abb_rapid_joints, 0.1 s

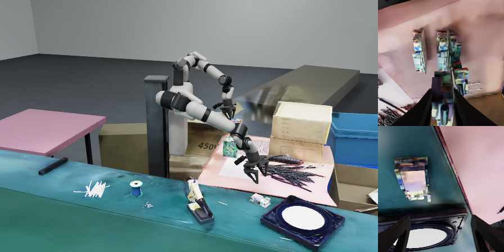R joints 9 114 8 -109 -31 -34 -30, 480 -465 105, 36 -8 -93, 58 80 15, 66. L joints -88 80 -89 -129 -83 -55 -17, 336 202 159, 22 -9 -97, 52 86 4, 22. Torso joints 560. Base. Camera 323 -1876 863, -12 93 -34, 99 12 0
T_ROB_R: MoveAbsJ [9.1,114.1,7.7,-108.5,-30.6,-34.2,-30.0], vmax, fine, tool0;
T_ROB_R: g_MoveTo 66.2;
T_ROB_L: MoveAbsJ [-87.5,80.4,-88.8,-129.4,-83.2,-55.2,-16.6], vmax, fine, tool0;
T_ROB_L: g_MoveTo 22.1;
Set_torso [560.0];
Set_base [0.0,0.0,0.0];

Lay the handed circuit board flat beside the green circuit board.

T_ROB_R: MoveAbsJ [2.2,113.9,-0.6,-112.3,-30.8,-32.4,-26.3], vmax, fine, tool0;
T_ROB_R: g_MoveTo 68.0;
T_ROB_L: MoveAbsJ [-88.6,79.1,-87.1,-128.8,-76.8,-57.1,-17.7], vmax, fine, tool0;
T_ROB_L: g_MoveTo 7.8;
